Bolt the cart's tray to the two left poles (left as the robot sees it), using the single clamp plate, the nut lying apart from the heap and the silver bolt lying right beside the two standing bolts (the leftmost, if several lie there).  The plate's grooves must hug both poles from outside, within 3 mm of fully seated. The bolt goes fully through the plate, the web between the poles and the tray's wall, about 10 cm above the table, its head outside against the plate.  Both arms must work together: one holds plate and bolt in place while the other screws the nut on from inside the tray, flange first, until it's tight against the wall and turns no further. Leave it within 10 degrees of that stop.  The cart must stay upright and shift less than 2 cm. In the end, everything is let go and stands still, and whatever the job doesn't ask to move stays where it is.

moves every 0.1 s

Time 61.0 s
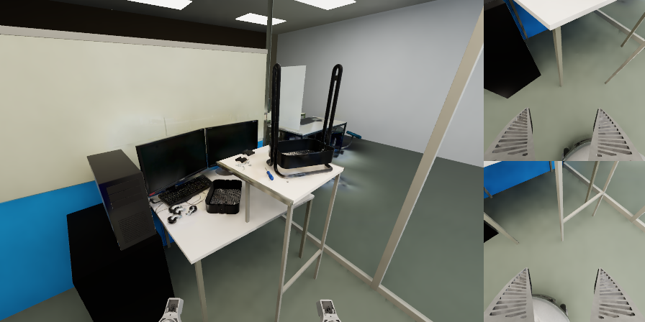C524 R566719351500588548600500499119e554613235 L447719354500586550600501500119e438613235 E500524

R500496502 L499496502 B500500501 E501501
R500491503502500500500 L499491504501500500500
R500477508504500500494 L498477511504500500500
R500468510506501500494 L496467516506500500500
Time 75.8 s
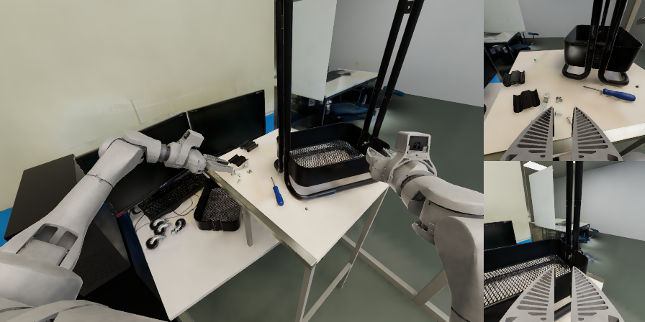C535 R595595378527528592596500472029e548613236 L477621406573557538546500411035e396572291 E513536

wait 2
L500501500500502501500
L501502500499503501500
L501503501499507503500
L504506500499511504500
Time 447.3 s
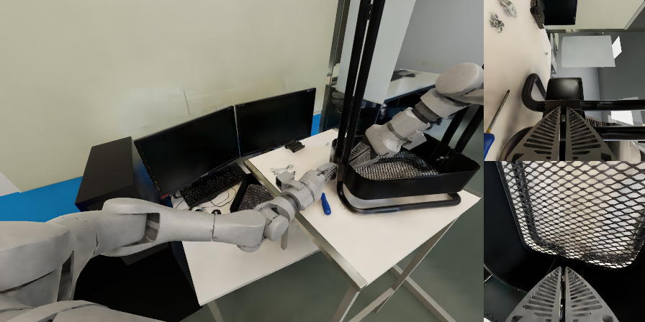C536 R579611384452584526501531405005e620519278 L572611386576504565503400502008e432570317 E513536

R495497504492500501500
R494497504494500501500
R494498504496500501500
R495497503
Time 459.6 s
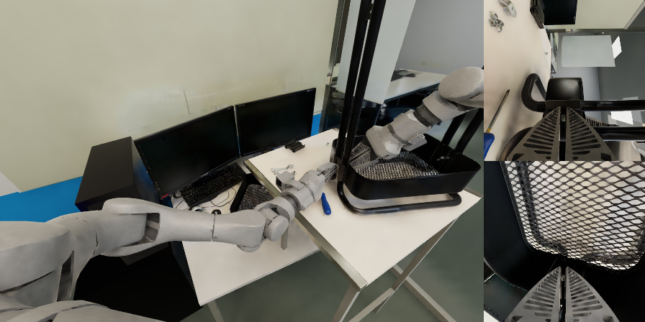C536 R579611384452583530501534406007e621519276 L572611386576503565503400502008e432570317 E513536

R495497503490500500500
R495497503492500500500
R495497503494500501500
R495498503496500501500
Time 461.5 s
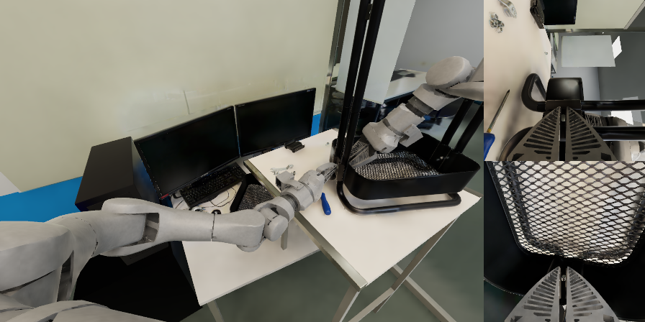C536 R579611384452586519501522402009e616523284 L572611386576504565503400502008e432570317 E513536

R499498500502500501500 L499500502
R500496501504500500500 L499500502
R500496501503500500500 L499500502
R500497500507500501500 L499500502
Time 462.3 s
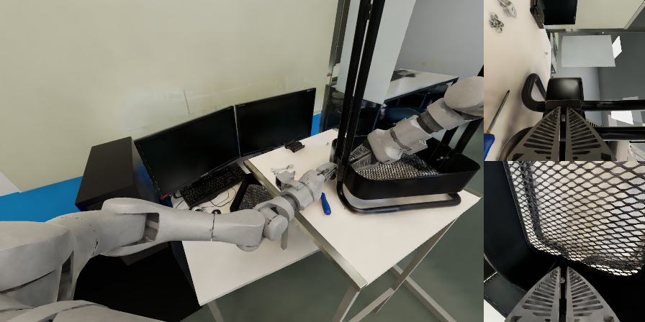C536 R579612384451578539501546411010e624516271 L572611386576504565503400502008e432570317 E513536

R500494501516500501500
R500495501515500501500
R500496500513500501500
R500497500511501501500
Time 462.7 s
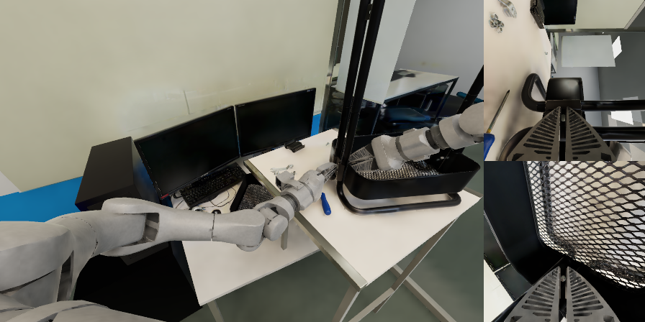C536 R579611384451568554502563422010e628517262 L572611386576504565503400502008e432570317 E513536

R500497500510501501500e509513481
R500498500506500500500e507514485
R500500500503501501500
hold
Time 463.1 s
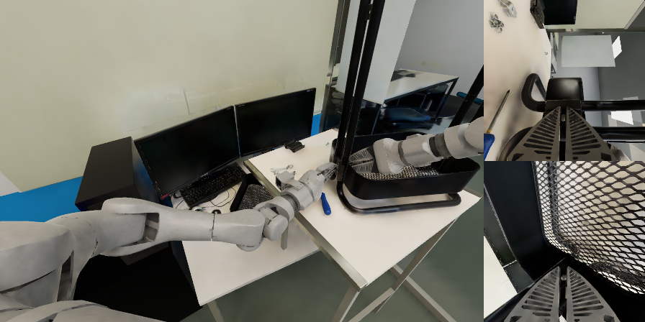C536 R579610384451564560501569428010e630520257 L572611386576504565503400502008e432570317 E513536

R499500500
hold
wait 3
R498500499 L500500501
R497500499 L501500501
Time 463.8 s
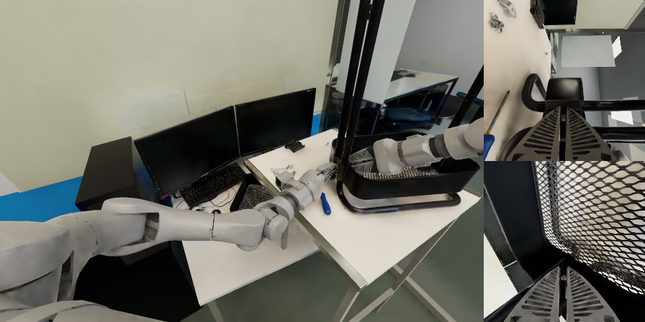C536 R579610385451563560501569428010e631520257 L572611386576503565503400502008e432570317 E513536

R497501499 L502500501
R497500498
R497500498
R496500498500499500496
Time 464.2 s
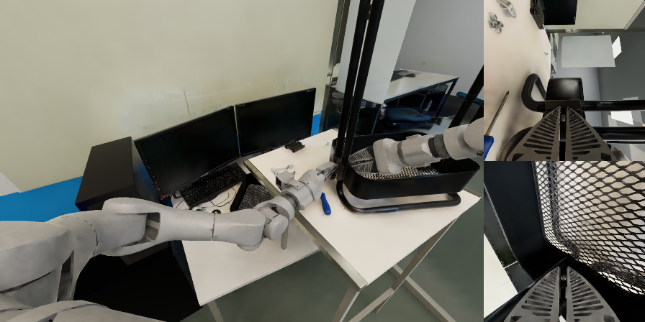C536 R579610385452563560501569428009e631520257 L572611387576503565503400502008e432570317 E513536

R496500498
R497500498
R497500498
R497500499
R497499499498500501500
R497498499497500501500
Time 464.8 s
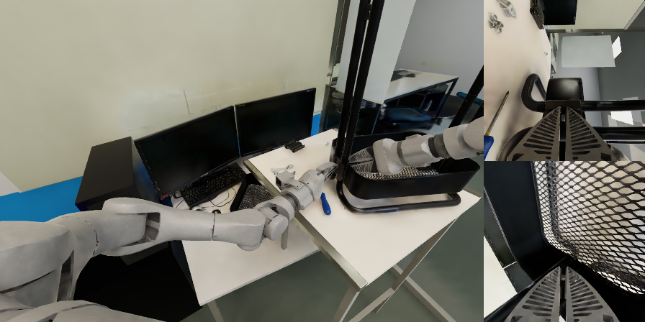C536 R579611385452564560501568427008e630520258 L572611387576503565503400502008e432570317 E513536

R496498499494499500500
R496497500491499500500
R496497500490499500500
R495497501489499501500
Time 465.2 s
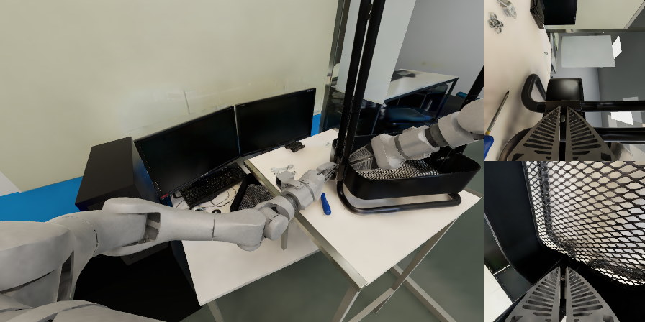C536 R579611384452572550501558419008e628518263 L572611386576503565503400502008e432570317 E513536

R495497502488499501500
R495497502489499500500
R495497502489500500500
R495497502489500501500e488505521
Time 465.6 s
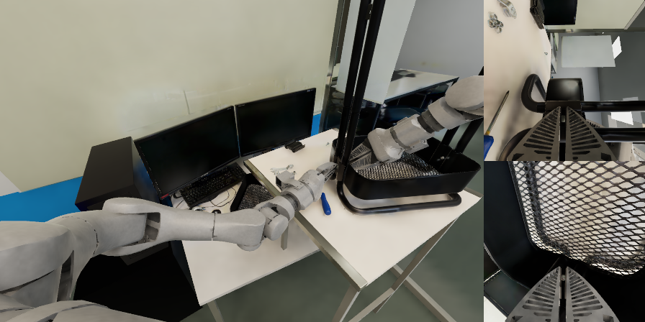C536 R579611384452580537501543410008e624517271 L572611386576503565503400502008e432570317 E513536

R495497503489500501500e486508523
R495498503488500501500
R495498502490500500500
R496498503491500500500
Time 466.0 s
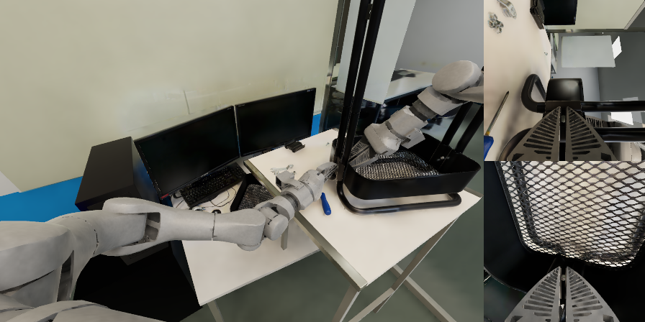C536 R579611384452585524502528404008e619520280 L572611387576503565503400502008e432570317 E513536

R495498502493500501500
R495499502496500501500
R495498502
R495498502
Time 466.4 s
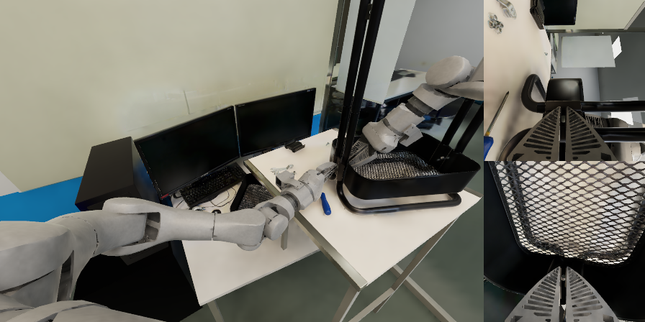C536 R579611384452586519502523403008e616523284 L572611387576503565503400502008e432570317 E513536

R496497502
R496497502
R496498502
R496497502
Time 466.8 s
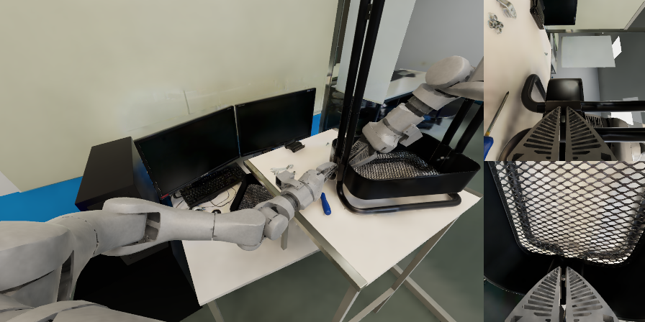C536 R579611384452586519502522403008e615523284 L572611387576503565503400502008e432570317 E513536

R496497502
R496497502
R496497502
R496497502
R496498501 L499500499
R496498501 L498500499
R496498501 L499500498
R498498500500500501504 L499500498
R498498499 L499500497
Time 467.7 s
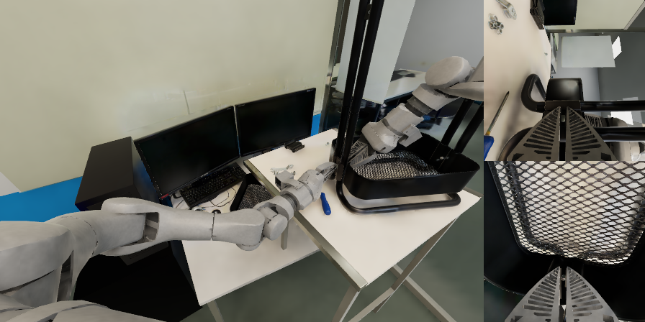C536 R578611384452586519502523403008e615522284 L571611386576503565502400502008e432570317 E513536

R499498499e499492500 L499500497
R500498499502500501500e501489497 L499500497
R501497501504499499500 L500501497
R501497501 L500501497
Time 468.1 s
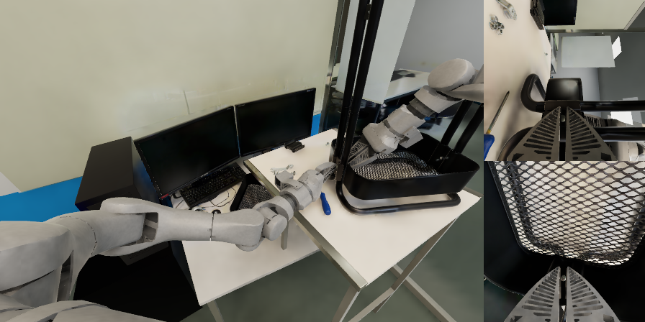C536 R578611384451585521501525403009e617520282 L571611386576503565502400503008e431570317 E513536

R501498500507500500500 L500501497
R502498500512500500500 L500501497
R501496500514500501500 L500501497
R502496500515500501500 L500501497
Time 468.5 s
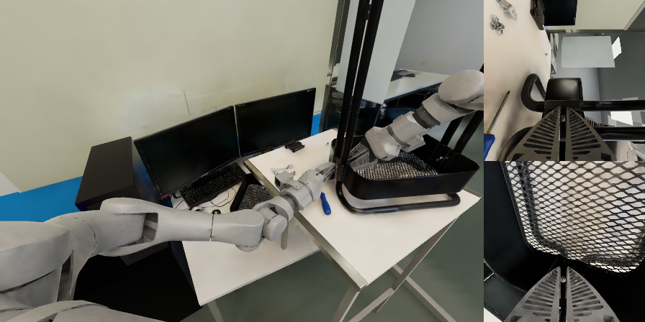C536 R578612384451580535502541409009e622516274 L571611386576503565502400502008e431570317 E513536

R502496500516500501500 L501501498
R501496500516500501500 L501501499
R501496500514501501500
R502497500513501500500
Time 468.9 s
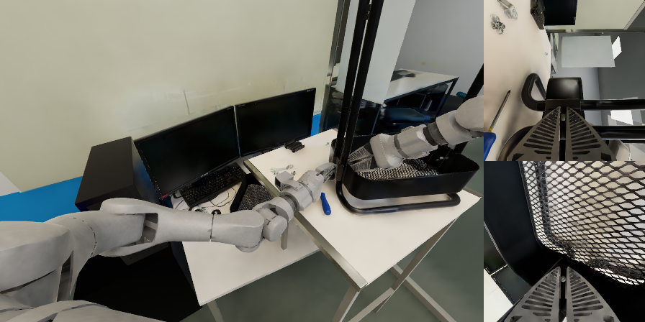C536 R578611384451571550501558418010e627515265 L571611386576503565503400502008e431570317 E513536

R502497500511500500500e511512479
R501498500509500500500e509515481
R502501500506502501500
R501501500504501501500
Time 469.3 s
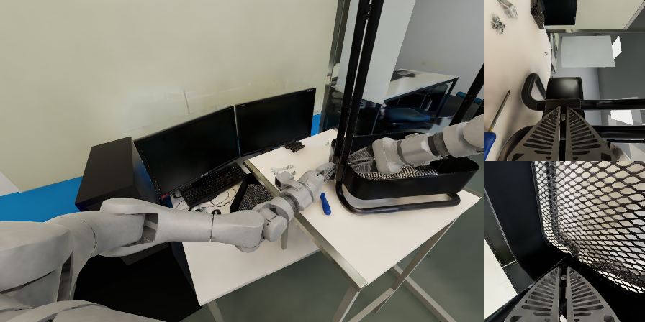C536 R578610385451564559501569427010e630519258 L571611386576503565503400502008e431570317 E513536

hold
R500501500
hold
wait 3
R499501499 L502500499
